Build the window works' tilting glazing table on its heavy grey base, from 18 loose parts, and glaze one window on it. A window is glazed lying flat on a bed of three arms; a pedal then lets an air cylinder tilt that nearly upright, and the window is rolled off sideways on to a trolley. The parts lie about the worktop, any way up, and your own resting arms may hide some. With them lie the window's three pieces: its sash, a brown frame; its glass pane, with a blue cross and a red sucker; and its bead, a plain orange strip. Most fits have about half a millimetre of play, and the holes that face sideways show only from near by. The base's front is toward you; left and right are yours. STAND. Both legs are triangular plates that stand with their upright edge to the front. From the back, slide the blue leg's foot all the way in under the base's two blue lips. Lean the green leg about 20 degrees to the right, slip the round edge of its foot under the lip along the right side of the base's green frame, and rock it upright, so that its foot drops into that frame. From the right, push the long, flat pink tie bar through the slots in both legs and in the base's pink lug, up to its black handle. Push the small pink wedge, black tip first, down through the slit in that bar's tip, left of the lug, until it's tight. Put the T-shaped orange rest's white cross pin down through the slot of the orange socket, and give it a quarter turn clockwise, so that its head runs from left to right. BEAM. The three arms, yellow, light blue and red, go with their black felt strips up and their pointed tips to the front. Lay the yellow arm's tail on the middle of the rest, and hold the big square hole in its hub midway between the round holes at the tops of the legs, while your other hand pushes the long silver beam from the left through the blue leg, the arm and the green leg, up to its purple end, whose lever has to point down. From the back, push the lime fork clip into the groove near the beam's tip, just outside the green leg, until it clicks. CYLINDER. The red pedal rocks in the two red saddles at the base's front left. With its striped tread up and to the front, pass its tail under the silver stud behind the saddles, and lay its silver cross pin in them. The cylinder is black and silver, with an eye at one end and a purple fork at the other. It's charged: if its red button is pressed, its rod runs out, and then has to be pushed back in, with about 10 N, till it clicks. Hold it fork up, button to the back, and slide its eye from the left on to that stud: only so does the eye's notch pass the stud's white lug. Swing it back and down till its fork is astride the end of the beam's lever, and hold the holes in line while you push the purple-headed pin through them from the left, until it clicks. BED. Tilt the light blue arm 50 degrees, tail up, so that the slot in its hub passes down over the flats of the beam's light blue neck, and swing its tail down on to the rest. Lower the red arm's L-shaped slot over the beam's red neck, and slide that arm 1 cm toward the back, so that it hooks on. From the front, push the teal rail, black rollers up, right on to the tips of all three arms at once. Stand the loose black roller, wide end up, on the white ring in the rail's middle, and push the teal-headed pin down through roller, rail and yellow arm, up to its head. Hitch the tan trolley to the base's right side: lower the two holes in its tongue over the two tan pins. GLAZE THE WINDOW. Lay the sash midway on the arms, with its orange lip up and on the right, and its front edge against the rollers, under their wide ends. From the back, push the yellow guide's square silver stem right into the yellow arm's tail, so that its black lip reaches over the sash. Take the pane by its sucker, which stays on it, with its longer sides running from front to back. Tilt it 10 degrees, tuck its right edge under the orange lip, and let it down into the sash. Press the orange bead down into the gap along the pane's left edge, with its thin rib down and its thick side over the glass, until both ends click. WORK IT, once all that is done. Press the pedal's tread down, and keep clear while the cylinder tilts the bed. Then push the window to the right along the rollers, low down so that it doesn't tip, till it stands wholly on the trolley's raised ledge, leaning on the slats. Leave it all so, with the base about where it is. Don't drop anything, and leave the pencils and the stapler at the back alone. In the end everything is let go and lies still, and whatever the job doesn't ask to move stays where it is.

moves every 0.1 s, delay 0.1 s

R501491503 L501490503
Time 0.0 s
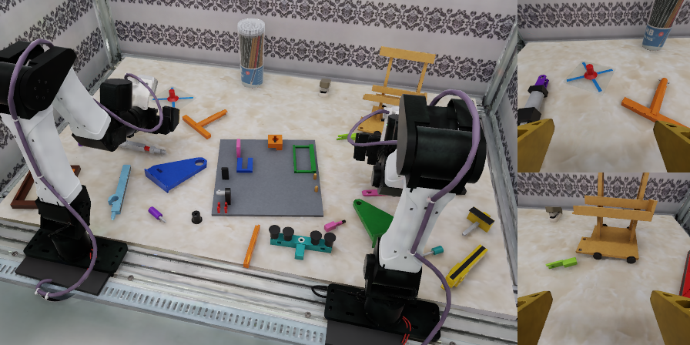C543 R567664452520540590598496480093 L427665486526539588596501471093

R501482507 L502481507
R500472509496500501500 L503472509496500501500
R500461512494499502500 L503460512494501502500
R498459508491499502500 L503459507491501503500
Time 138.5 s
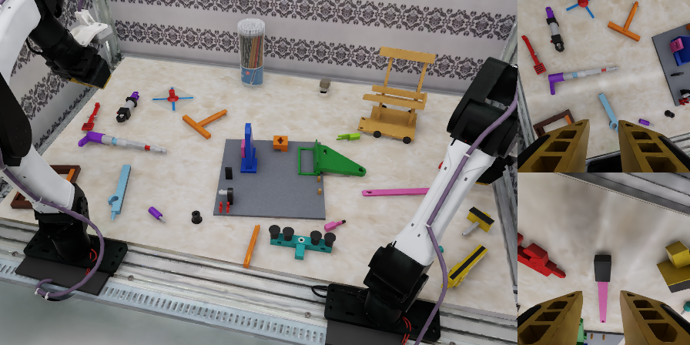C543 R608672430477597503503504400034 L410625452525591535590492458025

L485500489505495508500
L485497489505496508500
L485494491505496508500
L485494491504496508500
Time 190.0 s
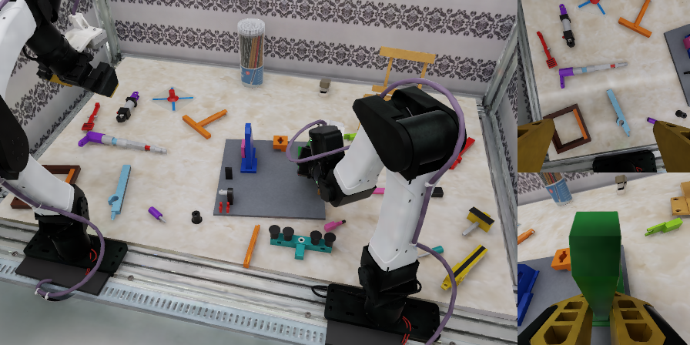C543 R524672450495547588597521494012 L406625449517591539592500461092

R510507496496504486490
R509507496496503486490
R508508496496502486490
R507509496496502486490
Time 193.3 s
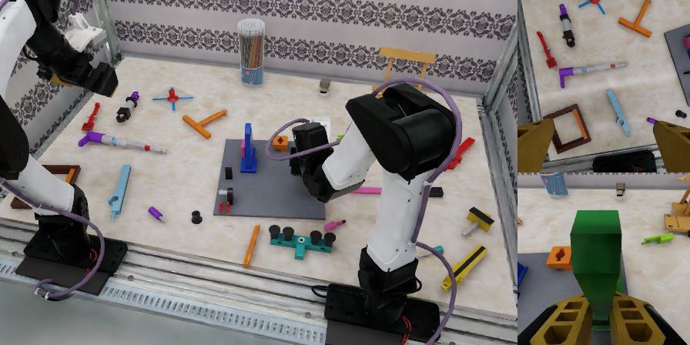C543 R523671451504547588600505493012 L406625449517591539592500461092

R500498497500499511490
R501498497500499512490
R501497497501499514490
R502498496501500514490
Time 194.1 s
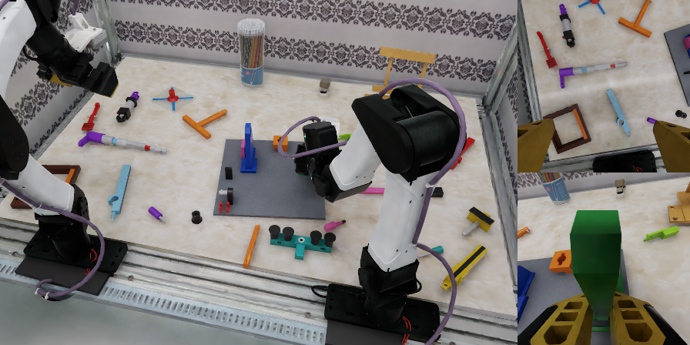C543 R524671451497547588598519493012 L406625449517591539592500461092

R502500495501500512490
R502501495500500511490
R502501495500500510490
R501502495499500508490
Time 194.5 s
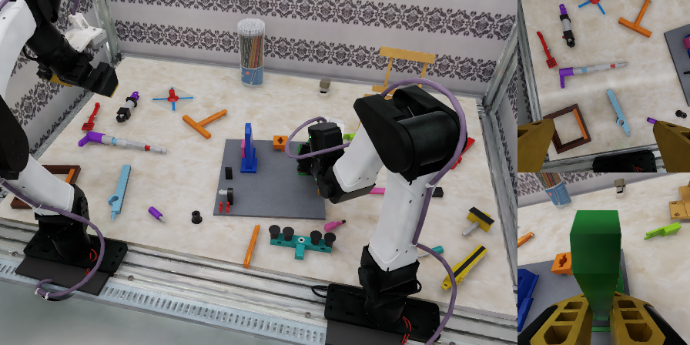C543 R525671451495546589597525493012 L406625449517591539592500461092

R501502494499500507490
R501502494499500506490
R501502494499499506490
R500501495500499504490
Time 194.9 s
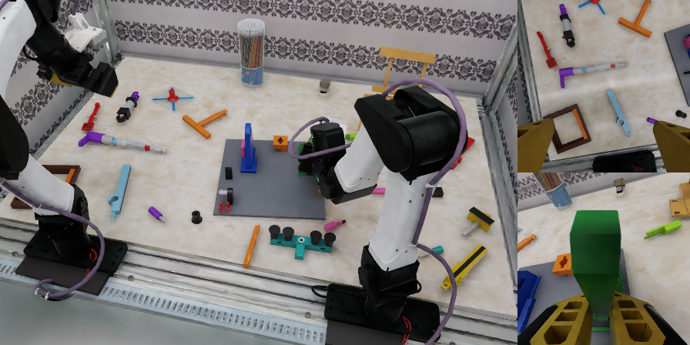C543 R525671451493545589596528493012 L406625449517591539592500461092

R499500496
R499500497
hold
R499498501
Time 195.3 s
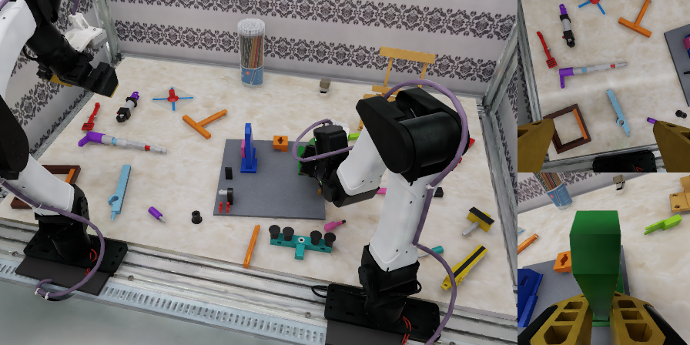C543 R525672450492546589595530493012 L406625449517591539592500461092

R499498501
R499498501
R499498501
R499498501
R499498501
R499498501
R500498501
hold
R498500501500500499490
R496501501499500498490
R498503500
R498505499498500497490
R499506498497500497490
R501507498497500497490
R503507498497500497490
R505508497497500497490
R507508497497501497490
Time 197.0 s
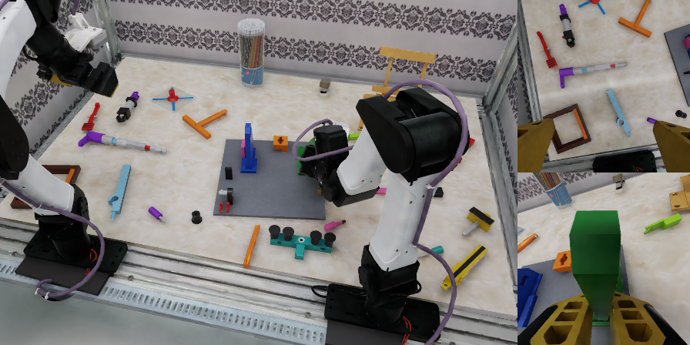C543 R525672450492546588595530493012 L406625449517591539592500461092

R509508497497501497490
R510509496496502496490
R511509496497503496490
R510508496497504496490
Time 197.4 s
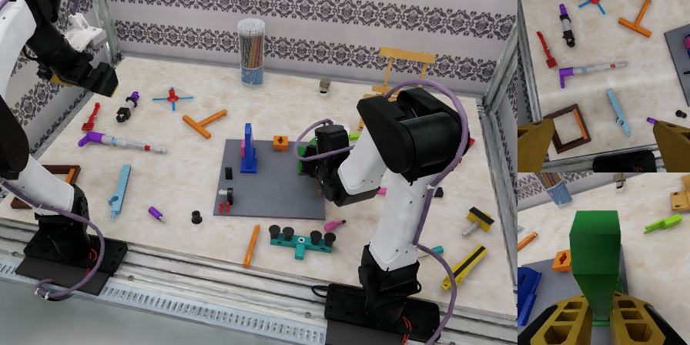C543 R526672450491547588595530494012 L406625449517591539592500461092

R510508496497504496490
R510508496497504496490
R510508496497504496490
R510508496497504496490
R510508496497504496490
R510508496497504497490
R510508496497504497490
R509508496497503497490
R509508496497503497490
R509508496497503497490
R509508496497503497490
R509507497497503497490
R508506498497503497490
R508506498497503497490
R508507497497503497490
R508507496497503497490
R508507497497503497490
R508507497497503497490
R508507497497503497490
R508507497497503497490
R508507497497503497490
R505506497498502498490
R502505497499502498490
R501504498
R501503499500502499490
R504504499500503499490
R507505498500504499490
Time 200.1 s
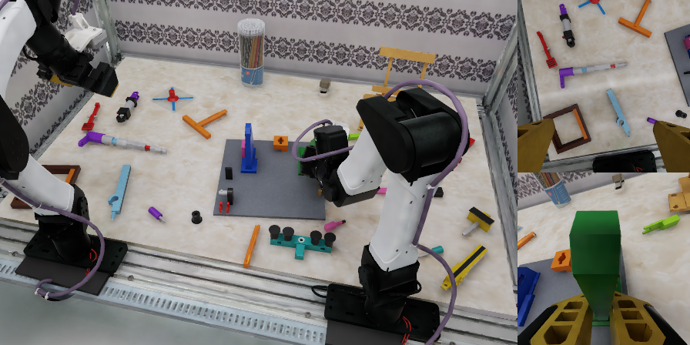C543 R526672450493547588596528493012 L406625449517591539592500461092

R508505499500504499490
R510506499499505498490
R510506499498504497490
R511506499498504497490
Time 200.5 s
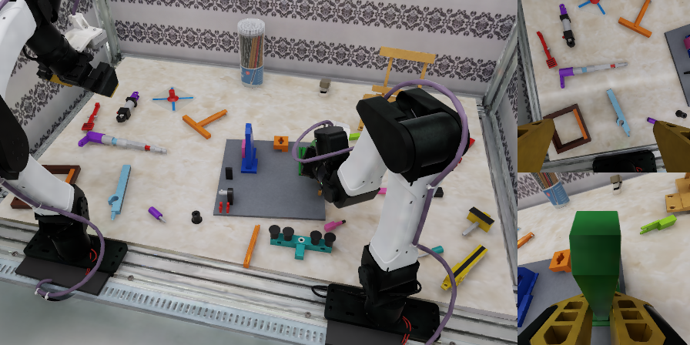C543 R526672449494546588596528492012 L406625449517591539592500461092

R512507499498503496490
R509506499498503496490
R507504500499503497490
R507504500499504498490
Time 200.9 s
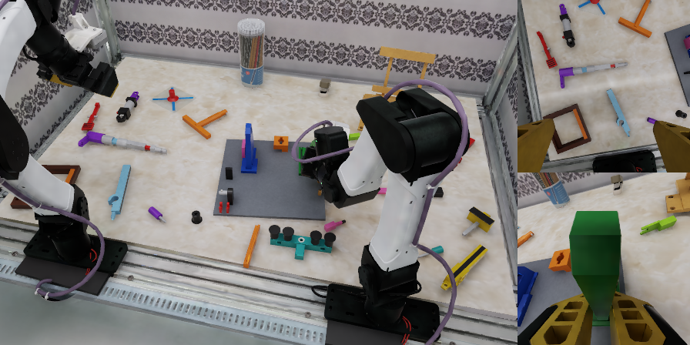C543 R526672449494546588596527493012 L406625449517591539592500461092

R507505499498504498490
R507506499498504498490
R508506498498504498490
R508506498498504498490
R508506498498504498490
R507506498498504498490
R507506498498504498490
R507506498498504498490
R508506498498504498490
R508506498498504498490
R508506498498504498490
R507506499498504498490
R506506499498503496490
R505506498498503493490
R505506498497503491490
R505507498497503489490
R504507499497502488490
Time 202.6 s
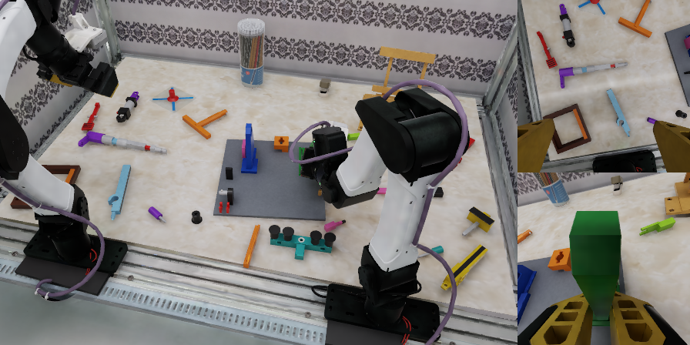C543 R526672449496546588597523493012 L406625449517591539592500461092

R504507499497502488490
R504506500497502488490
R504506500497502488490
R503506500497502488490
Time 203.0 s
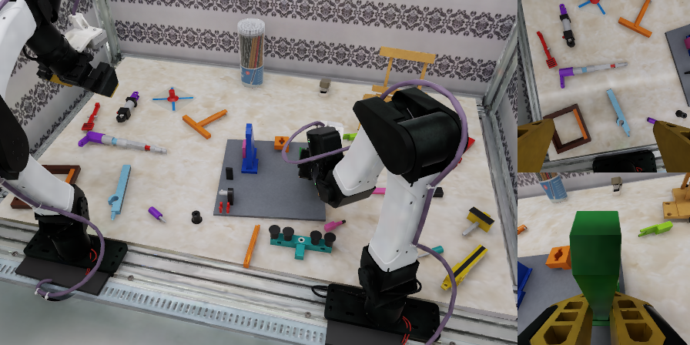C543 R526672449500547588599515492012 L406625449517591539592500461092

R502506501497502488490
R501506501497501489490
R501506501497501490490
R500506501497501491490
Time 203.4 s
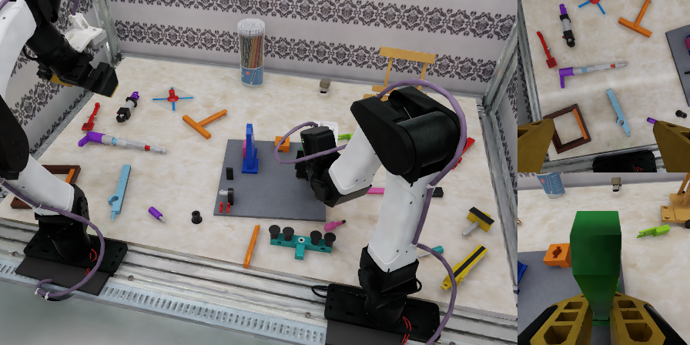C543 R525672449503548588599508492012 L406625449517591539592500461092

R499506501498500491490
R499506501498500491490
R498506501498500492490
R497505502498500494490
